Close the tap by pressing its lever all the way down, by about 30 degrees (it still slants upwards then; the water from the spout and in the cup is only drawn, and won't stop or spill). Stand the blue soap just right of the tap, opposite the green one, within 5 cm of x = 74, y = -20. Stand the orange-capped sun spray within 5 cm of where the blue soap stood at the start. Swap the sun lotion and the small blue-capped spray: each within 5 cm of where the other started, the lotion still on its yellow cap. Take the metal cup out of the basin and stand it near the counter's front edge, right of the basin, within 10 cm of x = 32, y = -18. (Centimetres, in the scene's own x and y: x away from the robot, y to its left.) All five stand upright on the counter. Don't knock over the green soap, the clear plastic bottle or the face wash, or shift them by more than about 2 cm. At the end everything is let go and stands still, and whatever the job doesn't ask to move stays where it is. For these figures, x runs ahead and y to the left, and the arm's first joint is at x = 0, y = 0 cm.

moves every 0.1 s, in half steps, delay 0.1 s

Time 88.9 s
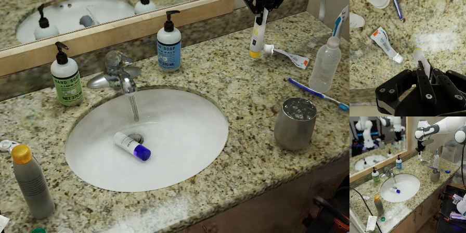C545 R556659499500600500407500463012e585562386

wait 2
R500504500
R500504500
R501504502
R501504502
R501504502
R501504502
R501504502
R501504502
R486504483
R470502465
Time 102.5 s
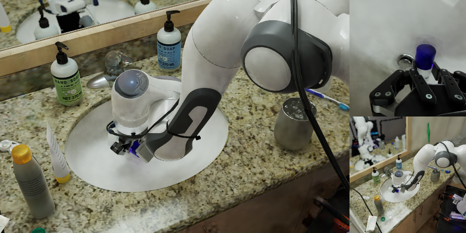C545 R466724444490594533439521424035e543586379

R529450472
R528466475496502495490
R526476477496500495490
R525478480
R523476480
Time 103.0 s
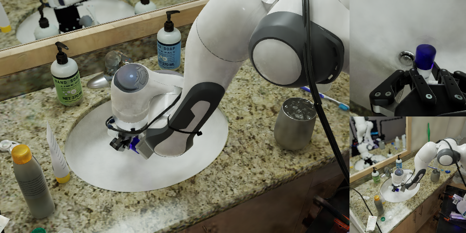C545 R466719443491594533439521424035e545582377

R521476485
R515478489
R509486495
R504496501
R501502504
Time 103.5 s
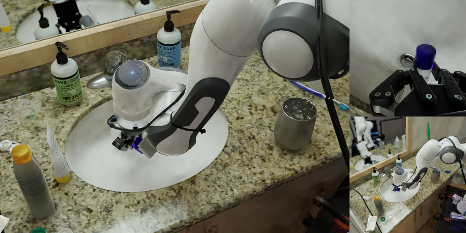C545 R469716440493594532439521424035e547578375

R499506504
R497506505
R495506504
R492506502
R492506502
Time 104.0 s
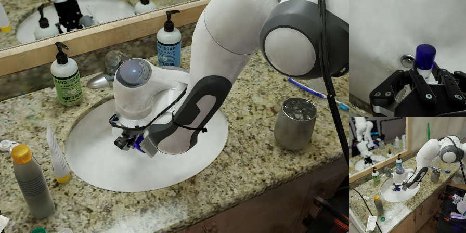C545 R470716440493595532439521424035e547578376

R492506502
R493506504
R493506504
R493504504
R493502504
R493500504
R495500504
hold
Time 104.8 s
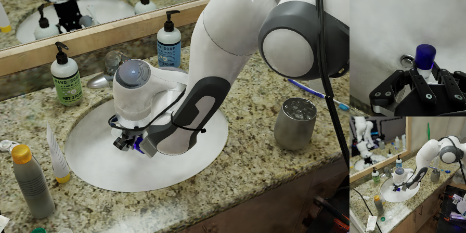C545 R469716440493594532439521423035e547578376

hold
hold
hold
R513492500495498497490
R523484499492494494490
R546464500487488485490
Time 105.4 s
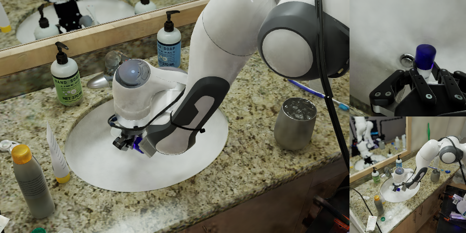C545 R469716441492595531440520423035e548578377

R567446500483484478490
R594416500477476465490
R615394498471468459490
R631376503468462449490
R639366509466458446490
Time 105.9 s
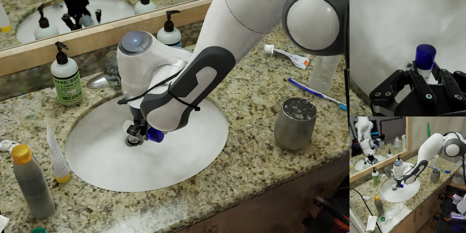C545 R481708443505598518453518414035e556573380

R634362528470456442490
R626364543471456440490
R620368561475454439490
R614374576477454438490
R615384594484454436490
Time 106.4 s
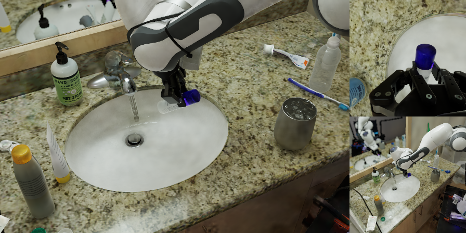C545 R505684451536593506485512402035e564567380

R617394608490456434490
R619416614496456432490
R620430616500456431490
R622448615505458429490
R623458615510460430490
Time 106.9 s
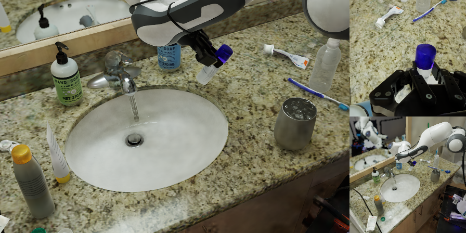C545 R527668470566574516518505402035e562570383

R623476615514460431490
R625488612519462431490
R611508595519466440490
R595522584520468450490
R564530558517476466490
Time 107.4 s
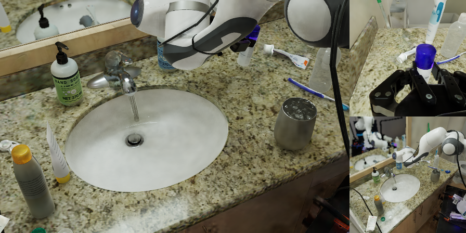C545 R550668491583542537541499409035e560576387

R539532538516482476490
R517524520514488485490
R504516511512492492490
R498508507511494495490
R497510505511496496490
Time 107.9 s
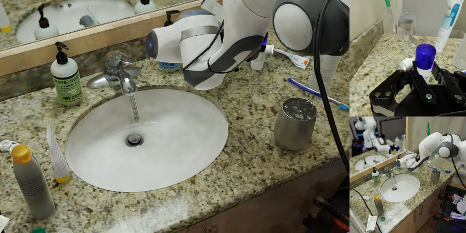C545 R558676497584531545548496412035e558582391

R497508505510496499490
R497508505510496499490
R497508505510496499490
R497508505510496499490
R497508505510496499490
R499508504510496499490
R499508503508496500490
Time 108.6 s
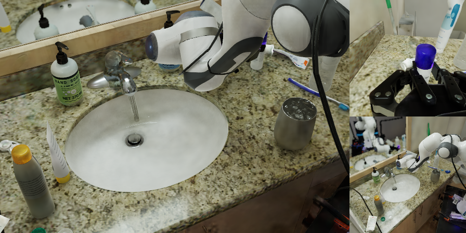C545 R557676498584529546549497413035e557582391

R500508500
R499508498
R500508500
R500508500
R500508500
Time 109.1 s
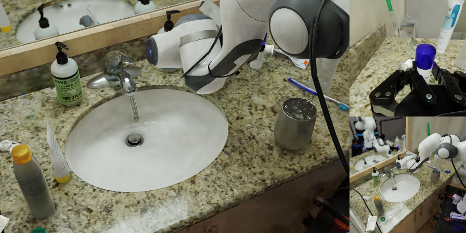C545 R557676498584527548550500413035e556583390

R500508500
R500506500
R500504500
R500504500499500503529
R500504500499500503529
R500504500499500503529
R506494498500502500521
R495468491499502498512
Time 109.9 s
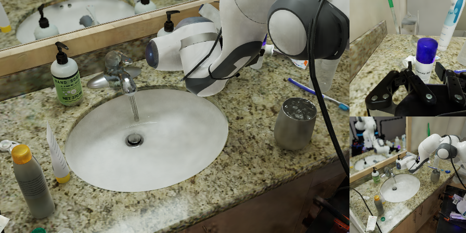C545 R556679498583529548551500414056e556583390

R483446486
R465414473
R450386461498502501500
R452350452492502507500
R461326449485504513500
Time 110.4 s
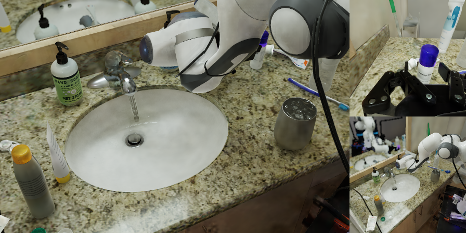C545 R551672497582528550551502414064e556580388

R486324454481504520500
R508334460477504526500
R520366464479504521500
R523400468482502516500
R517444474486500510500
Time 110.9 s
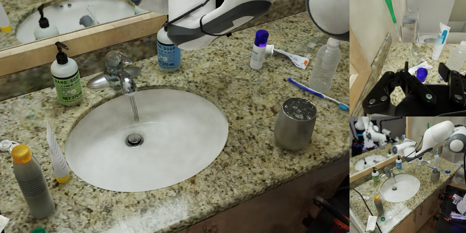C545 R547643493578542546550503413064e564566379

R511476476487500506500
R506496479489498504500
R505500484490498501500
R506496486492498500500
R507492487492500500500
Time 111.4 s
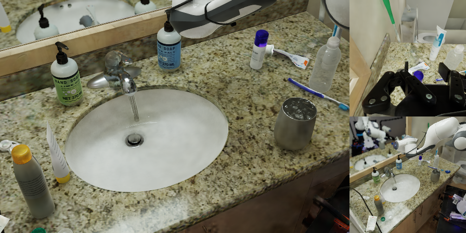C545 R548639492577545545550502413064e567563376

R507490487494500502500
R505490490
R504492492
R503496495
hold
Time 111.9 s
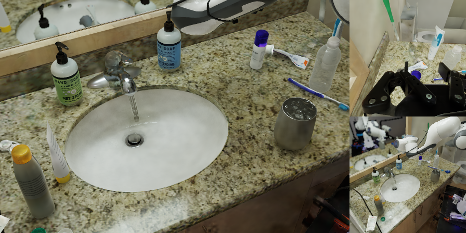C545 R548638491576547544550500413064e568562375

hold
hold
hold
hold
hold
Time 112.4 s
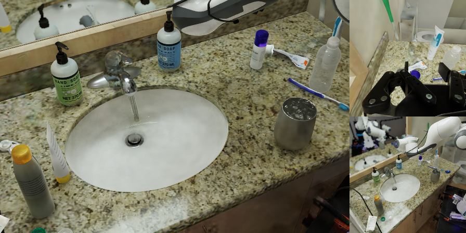C545 R549638490576547544550500413064e569561375

hold
hold
hold
hold
hold
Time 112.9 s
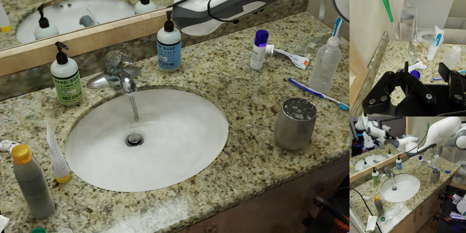C545 R549638490576547544550500413064e569561375

hold
hold
hold
hold
hold
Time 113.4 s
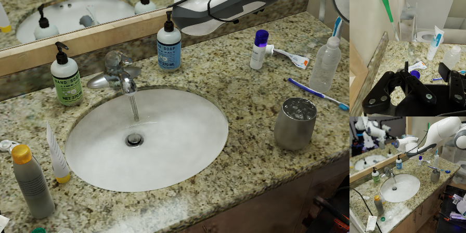C545 R549638490577547544550500413064e569561375

done
